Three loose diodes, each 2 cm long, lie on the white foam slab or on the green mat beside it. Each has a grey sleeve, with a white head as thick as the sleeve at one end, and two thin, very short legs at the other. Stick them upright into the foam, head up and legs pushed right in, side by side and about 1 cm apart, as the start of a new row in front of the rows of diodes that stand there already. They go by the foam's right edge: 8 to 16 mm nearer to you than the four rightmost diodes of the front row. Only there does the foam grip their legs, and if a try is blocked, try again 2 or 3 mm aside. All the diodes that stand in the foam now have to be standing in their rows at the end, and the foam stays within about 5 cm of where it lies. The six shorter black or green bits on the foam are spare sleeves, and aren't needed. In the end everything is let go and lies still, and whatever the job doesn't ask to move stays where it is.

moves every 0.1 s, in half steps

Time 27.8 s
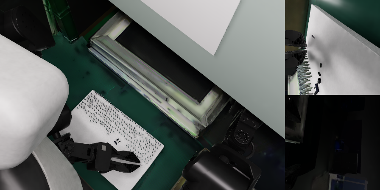C570 R585676331554525580583497445092e497673215 L499738278579561492510500600006e418652349

L486492501
L482486503
L478478505
L478470505
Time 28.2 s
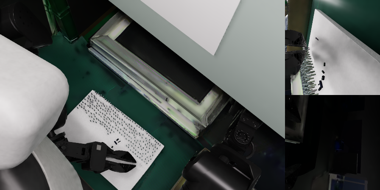C570 R585676331554525580583497445092e497673215 L495734278579561492510500600006e416651351

L486480504
L495494503
L499500504
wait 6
L494488510502502501508
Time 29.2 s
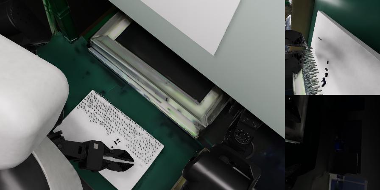C570 R585676331554525580583497445092e497673215 L494732278579561492510500599006e416648353

L487476518502502504508
L472470536505508519507
L456468549509516533500
L461464543514526546500
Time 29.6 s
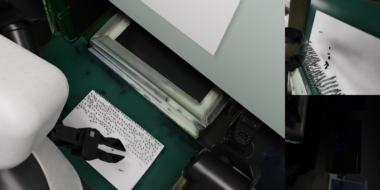C570 R585676331554525580583497445092e497673215 L485728286563577489519498598014e418636360

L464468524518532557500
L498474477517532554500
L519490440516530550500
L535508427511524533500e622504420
